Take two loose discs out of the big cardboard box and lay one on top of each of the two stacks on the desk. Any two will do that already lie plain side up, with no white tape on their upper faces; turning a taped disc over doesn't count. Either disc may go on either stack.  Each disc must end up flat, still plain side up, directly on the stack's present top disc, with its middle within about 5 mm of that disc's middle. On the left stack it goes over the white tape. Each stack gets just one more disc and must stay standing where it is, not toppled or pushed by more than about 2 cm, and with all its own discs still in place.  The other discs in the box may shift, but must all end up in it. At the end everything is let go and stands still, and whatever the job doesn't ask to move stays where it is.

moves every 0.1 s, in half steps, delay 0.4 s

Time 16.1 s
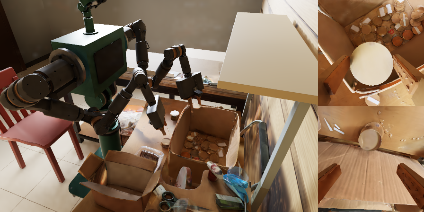C535 R508668440537593495510502600062e429659440 L543650472529590468422503437049e486649522

L446574567503504503500
L465604545510500509500
L480598522510500509500
L492584507509500507500
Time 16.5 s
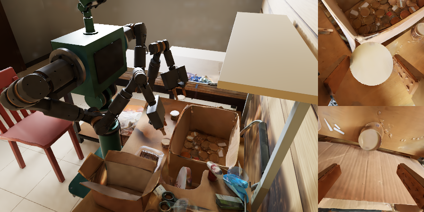C535 R508668440537593495510502600062e429659440 L526654493532587463420504441049e477662533

L497560503506500504500
L498542505e471510515
L499520503e479502501
L498506501
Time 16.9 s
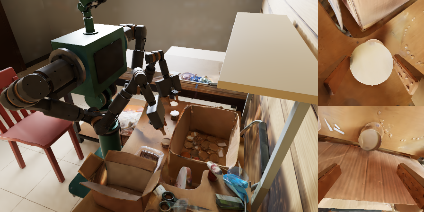C535 R508668440537593495510502600062e429659440 L522672498527591468419504441049e469672544

hold
hold
L506504487
L513508476
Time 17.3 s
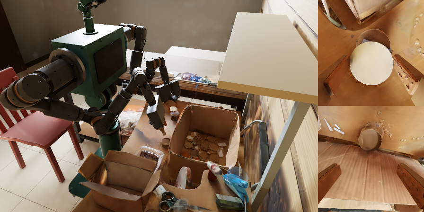C535 R508668440537593495510502600062e429659440 L521679499526592470419503441049e464674548

L511508479
L509508484
L505506492
hold
hold
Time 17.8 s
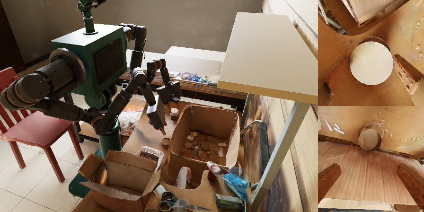C535 R508668440537593495510502600062e429659440 L523680496526592470419504442049e464674547

hold
L500500500501500502514
L500500500501500502506
hold
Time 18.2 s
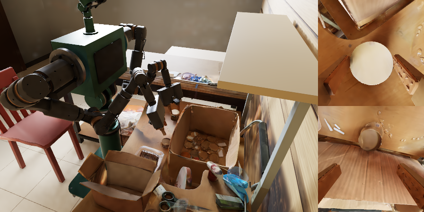C535 R508668440537593495510502600062e429659440 L524681495526592470419504442049e465673547

hold
hold
hold
hold
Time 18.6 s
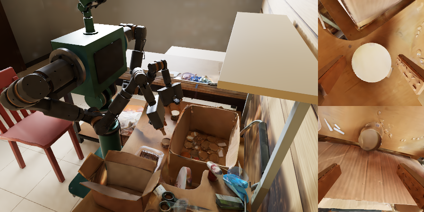C535 R508668440537593495510502600062e429659440 L524681494526592470419504442055e465673546

L498476501500500500504
L499452503
L499432503499500498506
L495420504
L497438503
L498458501
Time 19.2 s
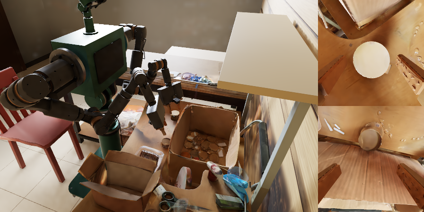C535 R508668440537593495510502600062e429659440 L524678495525592471419503441058e467672544

L500480500
L502494499
hold
hold
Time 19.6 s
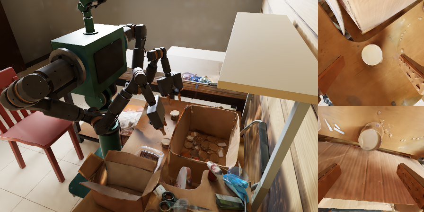C535 R508668440537593495510502600062e429659440 L523664496526592471419504441062e472666536

hold
hold
hold
hold
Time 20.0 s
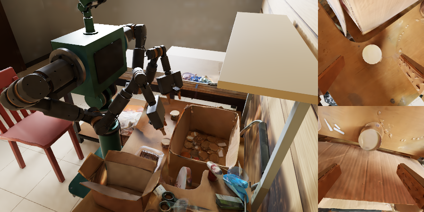C535 R508668440537593495510502600062e429659440 L523663496526592470419504441062e473665535

hold
hold
hold
hold
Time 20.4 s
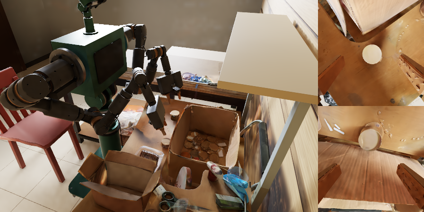C535 R508668440537593495510502600062e429659440 L523663496526592470419504441062e473665535

hold
hold
hold
hold
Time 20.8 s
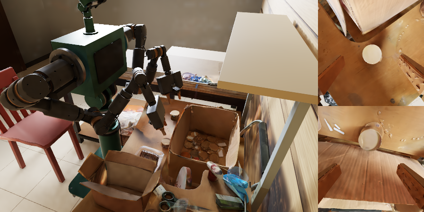C535 R508668440537593495510502600062e429659440 L523663496526592470419504441062e473665535

done
